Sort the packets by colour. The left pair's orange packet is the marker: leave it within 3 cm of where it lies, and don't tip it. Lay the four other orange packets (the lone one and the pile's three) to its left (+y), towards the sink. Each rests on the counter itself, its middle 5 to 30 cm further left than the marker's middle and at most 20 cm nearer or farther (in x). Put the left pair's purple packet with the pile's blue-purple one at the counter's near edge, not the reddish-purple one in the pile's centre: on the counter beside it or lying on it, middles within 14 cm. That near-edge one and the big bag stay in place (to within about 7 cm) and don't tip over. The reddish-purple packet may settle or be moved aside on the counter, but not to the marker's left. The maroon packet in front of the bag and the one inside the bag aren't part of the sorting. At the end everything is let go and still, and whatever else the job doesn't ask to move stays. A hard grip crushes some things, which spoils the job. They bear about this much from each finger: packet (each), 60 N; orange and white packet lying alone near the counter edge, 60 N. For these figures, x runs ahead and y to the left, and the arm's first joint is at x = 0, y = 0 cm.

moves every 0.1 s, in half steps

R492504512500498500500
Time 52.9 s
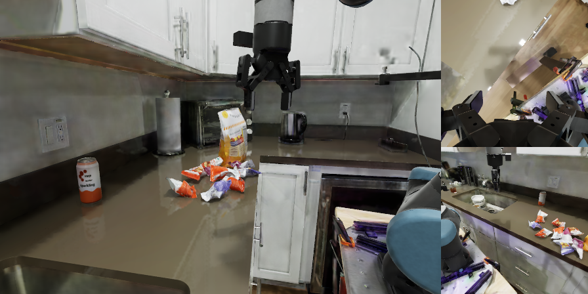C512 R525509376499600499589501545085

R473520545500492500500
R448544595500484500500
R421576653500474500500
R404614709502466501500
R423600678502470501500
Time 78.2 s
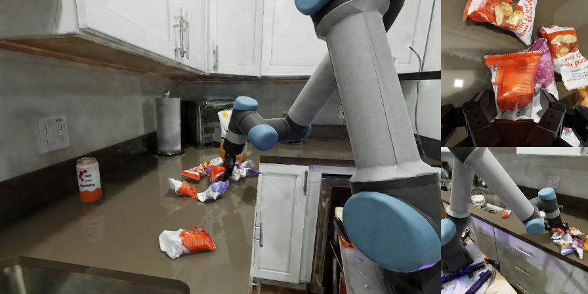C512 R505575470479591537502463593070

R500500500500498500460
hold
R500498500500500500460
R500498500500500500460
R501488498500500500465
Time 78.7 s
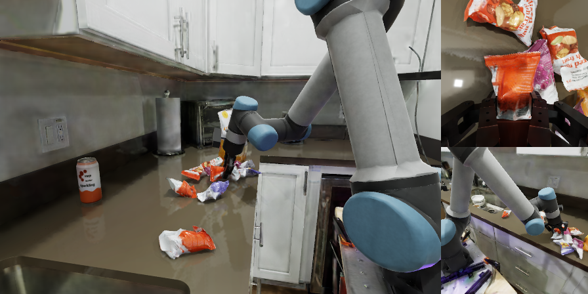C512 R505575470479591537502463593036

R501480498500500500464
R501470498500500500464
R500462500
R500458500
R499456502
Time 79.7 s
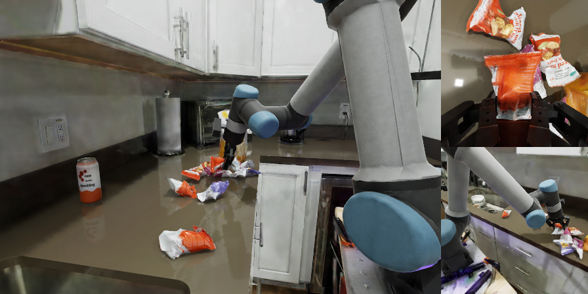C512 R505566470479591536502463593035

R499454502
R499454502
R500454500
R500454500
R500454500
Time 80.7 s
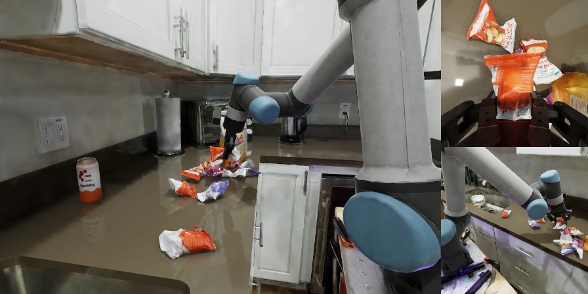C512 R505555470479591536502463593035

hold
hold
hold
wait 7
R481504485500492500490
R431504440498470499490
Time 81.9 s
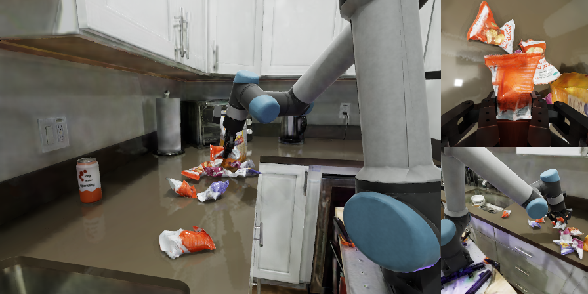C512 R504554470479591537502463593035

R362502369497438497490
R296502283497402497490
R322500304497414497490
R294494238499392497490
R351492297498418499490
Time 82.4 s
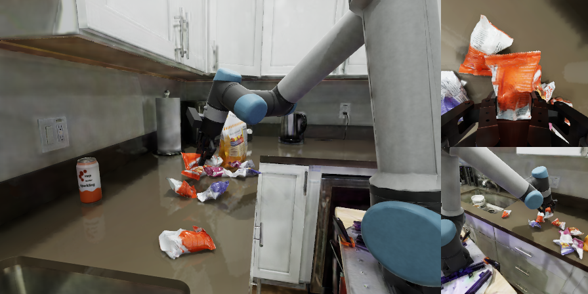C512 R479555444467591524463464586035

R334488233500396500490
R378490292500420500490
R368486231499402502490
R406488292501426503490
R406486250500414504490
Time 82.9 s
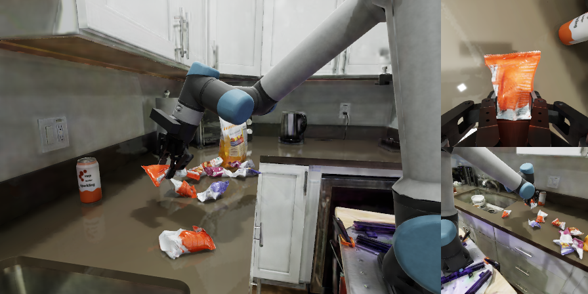C512 R459554408460591506429465561035

R419484245500414504490
R440486299500432504490
R456488332501444503490
R474490393501464503490
R485492436501478503490
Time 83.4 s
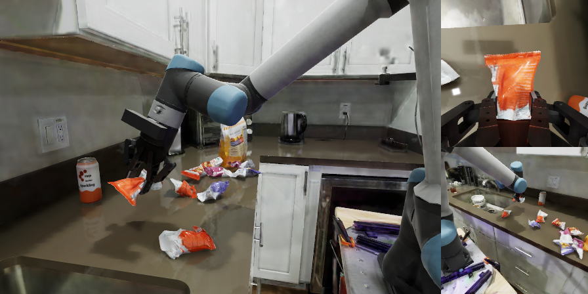C512 R450553380459591493413463534035

R492492465500488500490
R497492483500494500490
R498494490
R500494496
R499494497
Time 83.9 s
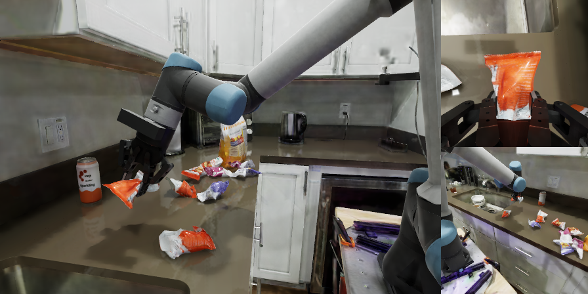C512 R450553377459591491412463531035

R501496498
hold
hold
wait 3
R500512500
R499522502
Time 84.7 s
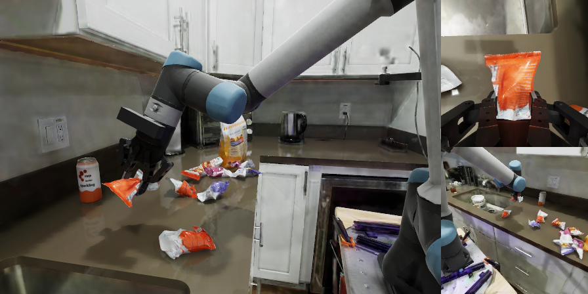C512 R449552377459591491412463530035

R500530500
R500540500
R502544501
R503546499
R503548499
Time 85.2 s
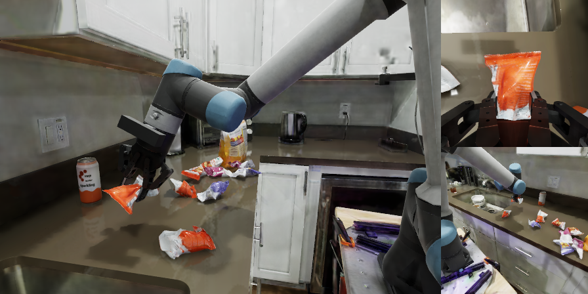C512 R449557377458591492412463530035

R503548499
R503548499
R503548499
R503540499
R503538499
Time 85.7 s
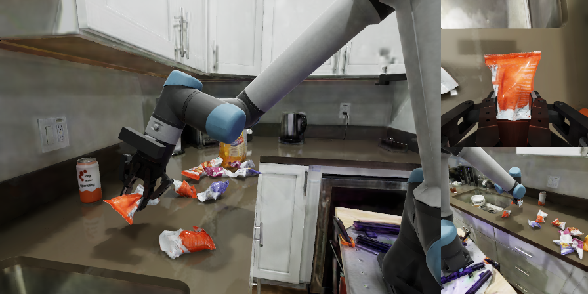C512 R449562377458591492412463530035

R503536499
R503534499
R503534499
R503532499
R503530499
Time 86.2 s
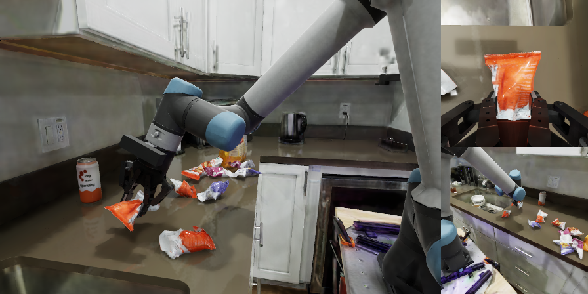C512 R449566377458591492412463530035

R503528499
R503528499
R503526499
R503526499
R503524499
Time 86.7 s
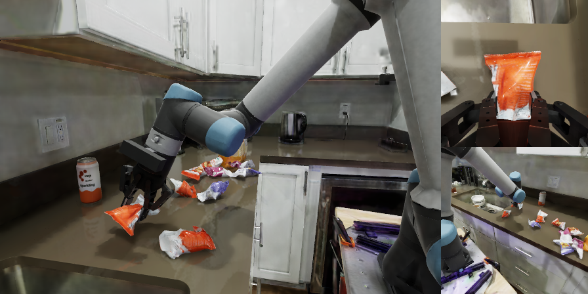C512 R449569377458591492412463530035

R503522499
R503520499
R503518497
R505518498
R505518498
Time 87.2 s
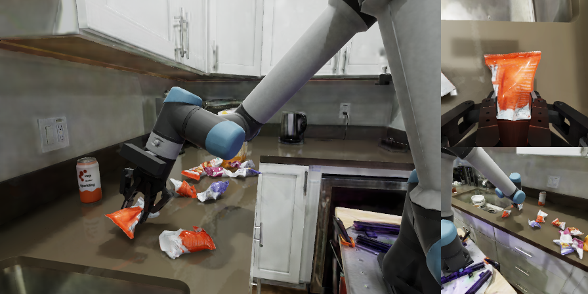C512 R449570377458591492412463530035

R503518497
R503518499
R503518499
R503518499
R503518499
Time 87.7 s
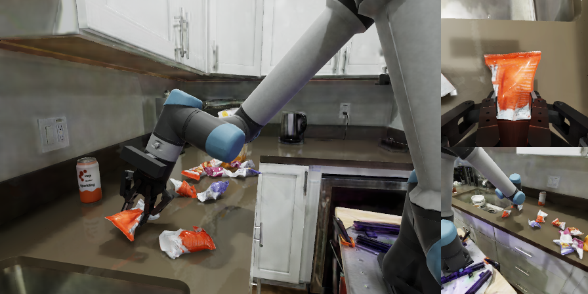C512 R449572377458591492412463530035

R503518499
R503516499
R503516497
R505514498
R505512498
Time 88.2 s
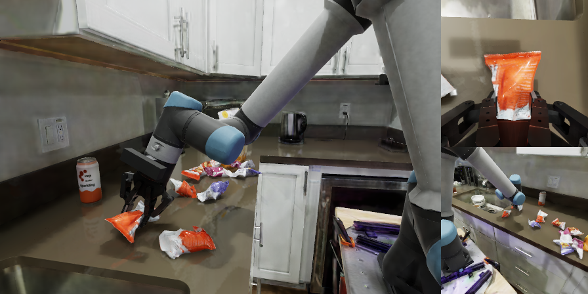C512 R449573377458591492412463530035

R503510497
R503510499
R503508499
R503508499
R503504499
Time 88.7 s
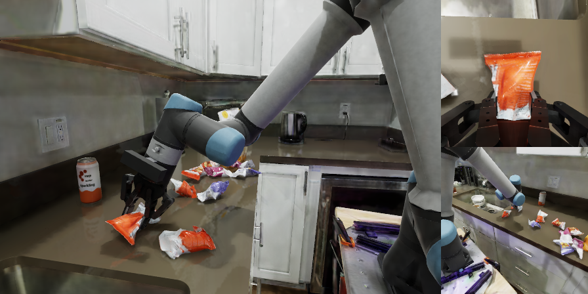C512 R449574377459591491412463531035

hold
hold
hold
hold
R499498502502500501533
R499498502502500501533
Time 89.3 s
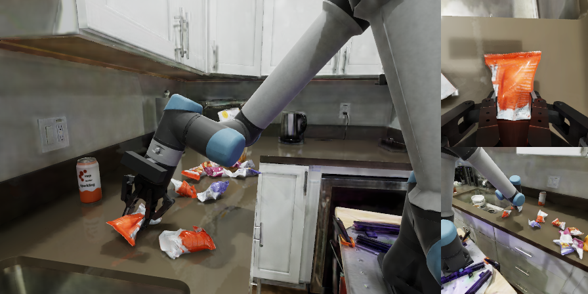C512 R450574377459591491412463531035

R499496502500500500533
R500496500500500500533
R502490501500500500533
R506480501499500502519
R510474502
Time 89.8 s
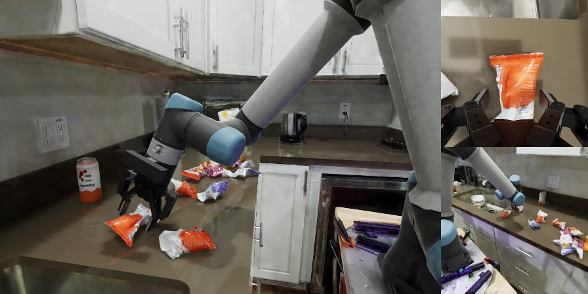C512 R450573377459591491412463531068

R512470503
R514468504
R515466505
R516466503
R516466503
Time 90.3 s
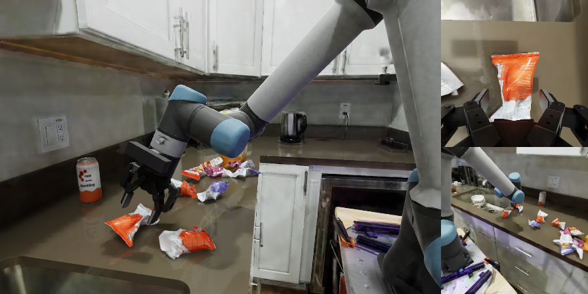C512 R452569377458591491412463531068

R512474503
R508482502
R505490503
R504494502
hold
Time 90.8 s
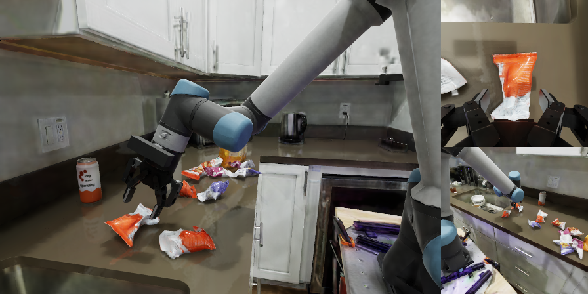C512 R453566377458591491412463531068

hold
hold
R510502518502502496500
R532506565501512487500
R569508628505524474500
R615508691505538460500
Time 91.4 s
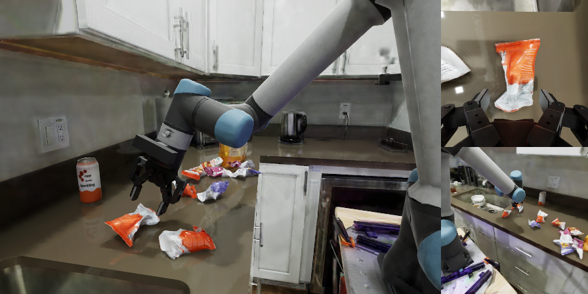C512 R456566382461592492412465533068

R664502738506546448500
R640500694504538458500
R669492698502540453500
R682486683499540453500
R647486640500532462500
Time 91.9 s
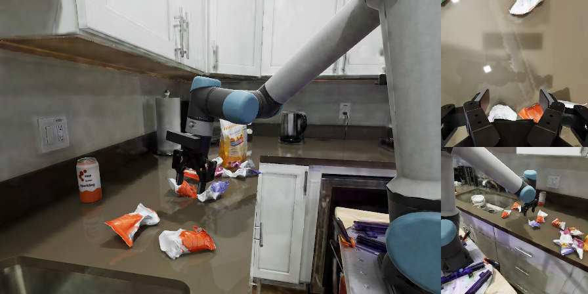C512 R481567415486599500416488553068

R646482624499530464500
R618482594497522472500
R583486564498516481500
R551490541499510488500
R526492525501504494500
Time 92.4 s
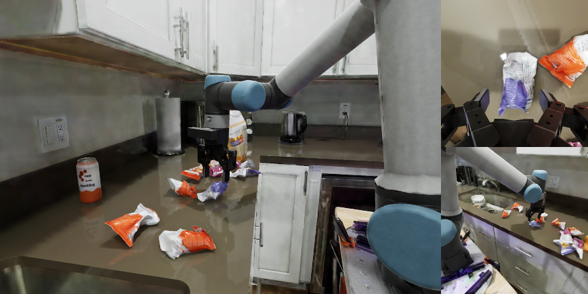C512 R497565427499600499421500562068

R511494514
R502496510
R499496506
R497496505
R498498504
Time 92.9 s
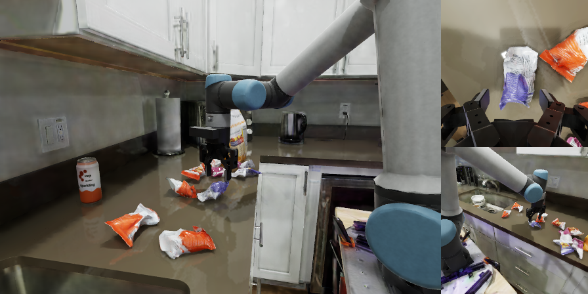C512 R498565429500600500422500562068

hold
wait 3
R495508497500506500500
R488516497500512500500
R485524495498514499500
R485528495498516499500
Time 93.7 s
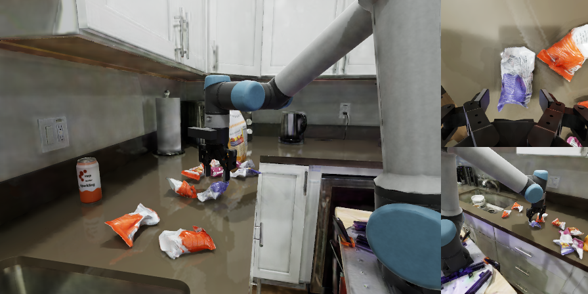C512 R497566429500600500424500565068

R489524495498512499500
R491524496500508500500
R495524496
R497526497
R500528496
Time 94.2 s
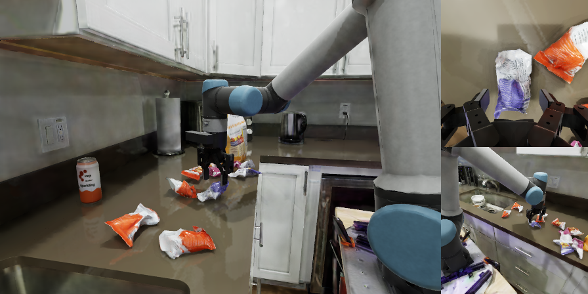C512 R496569429500600501427499568068

R500528496
R503526495
R503524495
R503524495
R503522495
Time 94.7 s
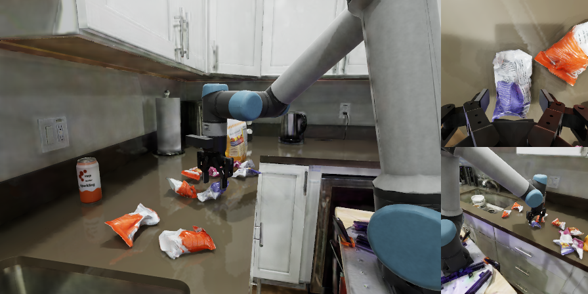C512 R495572429500600501427499568068

R503522495
R503520495
R503518495
R503518495
R503516495
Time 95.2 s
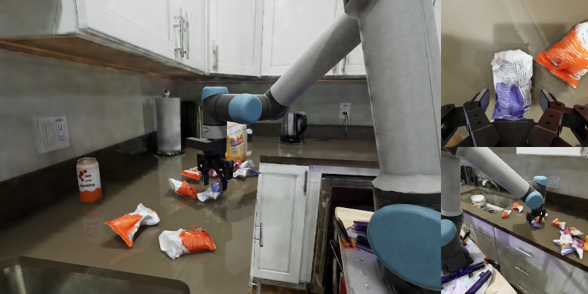C512 R495573429500600501427499568068

R503516493
R503516493
R503516493
R503516495
R503514495
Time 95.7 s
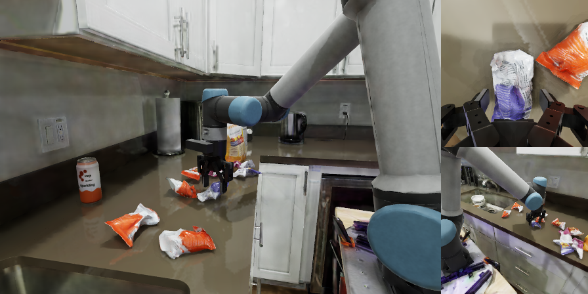C512 R495575429500600501427499568068

R503514495
R503514495
R503516493
R503516493
R503514493
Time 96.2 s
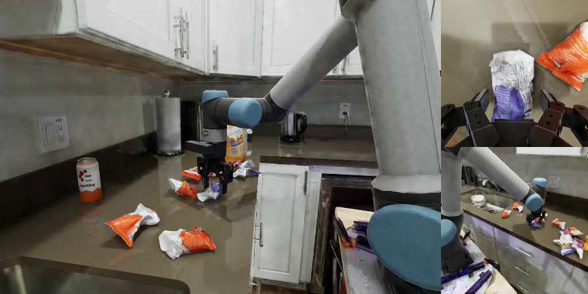C512 R495576429500600501427499568068

R503512495
R503508495
R503508495
R503506495
R503504495
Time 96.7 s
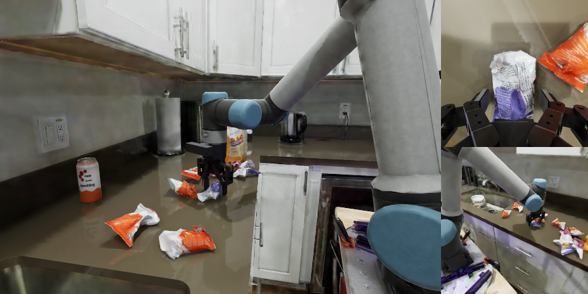C512 R496577429500600501427500568068

R502502496
hold
hold
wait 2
R499498502500500500460
R499498502500500500460
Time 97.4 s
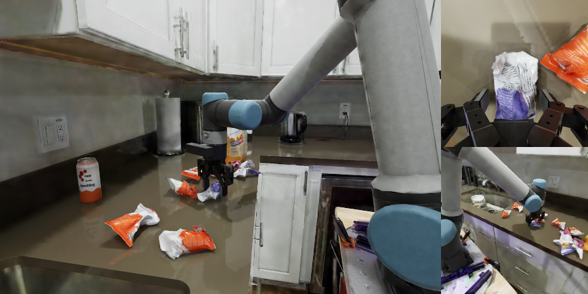C512 R496577428500600500427500568068

R499498502500500500460
hold
R499496502500500500460
R499496502500500500460
R499488502500500500460
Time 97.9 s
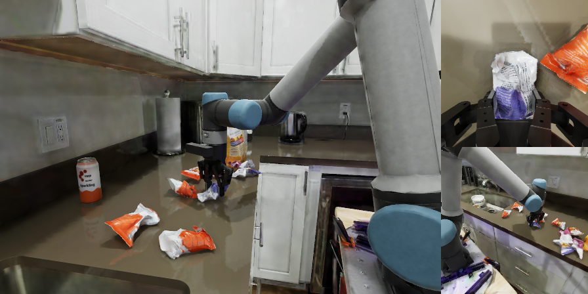C512 R496577428500600500427500568043

R499478502500500500460
R499468502500500500460
R499462502
R499458502
R499456502
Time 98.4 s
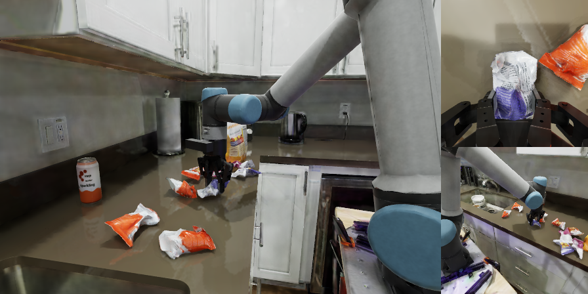C512 R496573428501600499427501568043

R499456502
R498454504
R498464504
R498474504
R499482502
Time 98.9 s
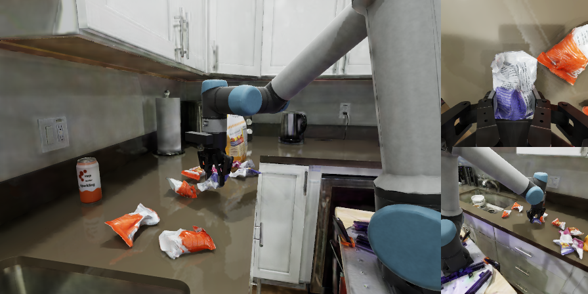C512 R496568428501600499427501568042

R499488502
R499492502
R499496502
hold
hold
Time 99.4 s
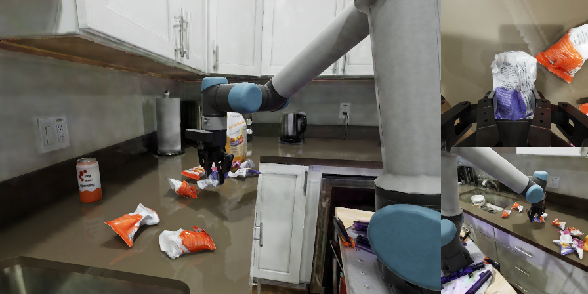C512 R496567428500600500427500568042

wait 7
R506504507500498500490
R517506525500490500490
R534508551500480500490
R552510579500468500490
R571510605500458500490
R586510623500450500490
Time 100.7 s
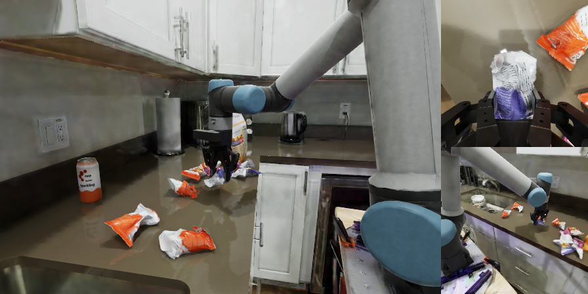C512 R501568437500600500419500559042

R595510629500446500490
R597510624500448500490
R591508608500454500490
R572506584500464500490
R549504556500476500490
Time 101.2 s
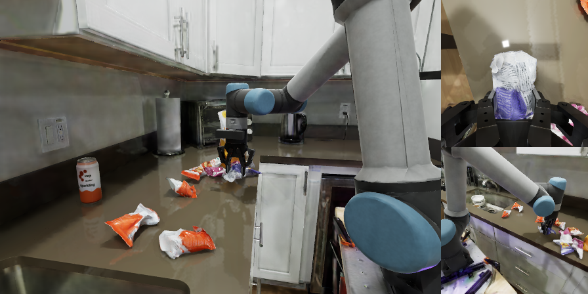C512 R514569453500600500408500538042

R529502533500486500490
R514500517500492500490
R507500510
R502498505
R500498504
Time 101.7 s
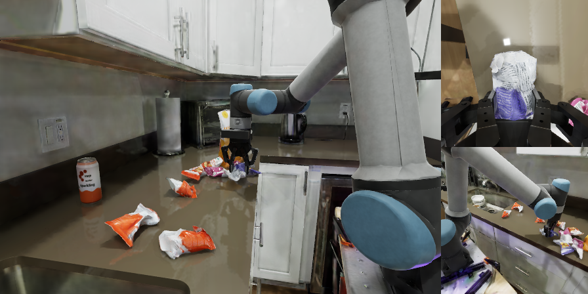C512 R518570457500600500405500532042

hold
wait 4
R501506498
R501512498
R501516498
R501518498
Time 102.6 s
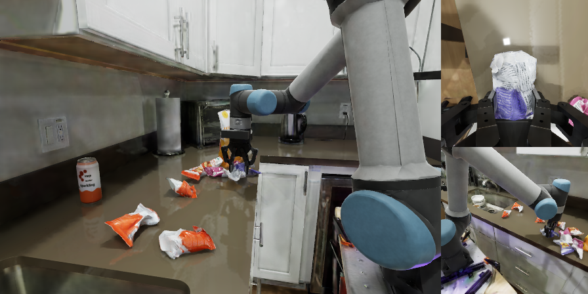C512 R517570457500600500405500532042

R501518498
R501518498
R500516496
R500516496
R502516496
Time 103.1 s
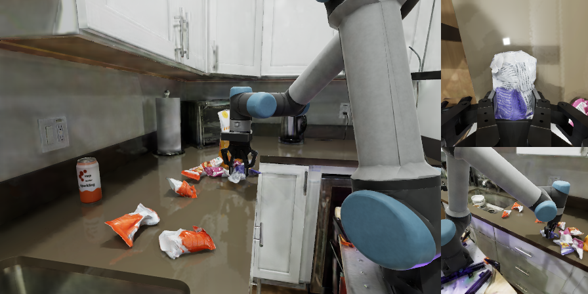C512 R517572458500600500405500532042

R502514496
R502512496
R500512496
R502512496
R502512496
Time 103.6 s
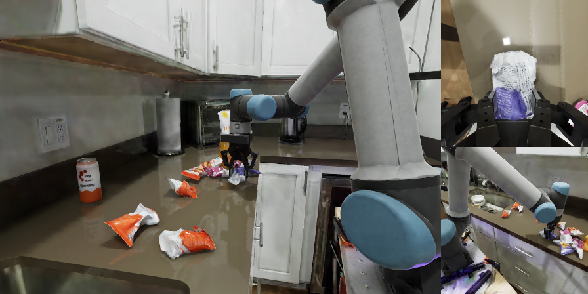C512 R517574458500600500405500532042

R502512496
R500510496
R502510496
R501510498
R501510498
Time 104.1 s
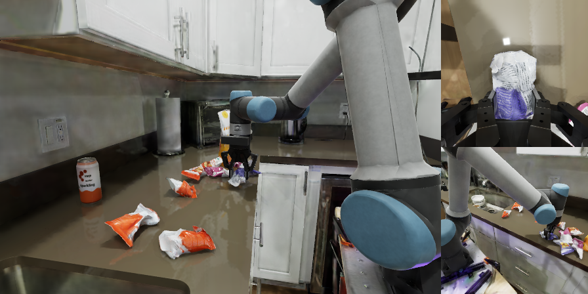C512 R517575457500600500405500532042

R501508498
R501506498
R501504498
R501504498
R501502498
R499502497
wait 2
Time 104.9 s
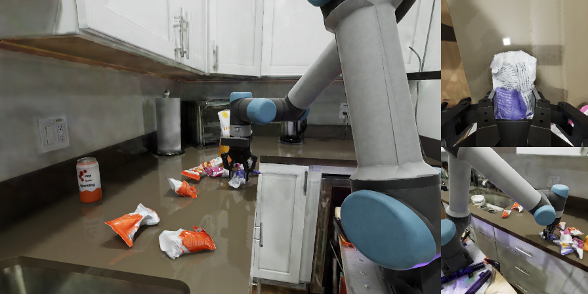C512 R517576457500600500405500532042

hold
R500498500500500500526
R500498500500500500526
R500498500500500500526
R500498500500500500526
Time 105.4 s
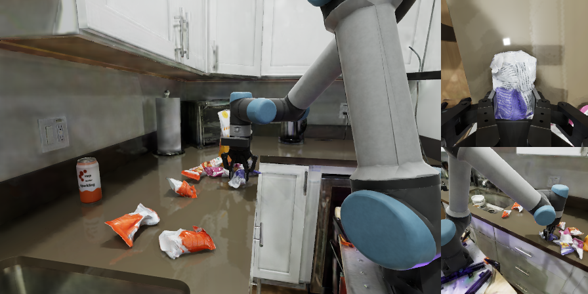C512 R517576457500600500405500532048

R500488500500500500526
R500480500500500500514
R500470500
R499464502
R498460504
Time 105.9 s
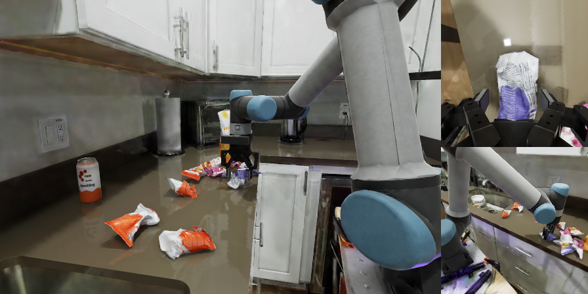C512 R518574457501600499405501532068

R498458504
R498456504
R498456504
R498456504
R498456504
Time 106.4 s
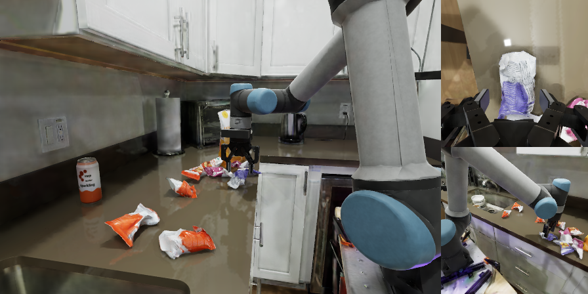C512 R518569457501600499405501532068

R498464504
R498472504
R498480504
R497486505
R498490504
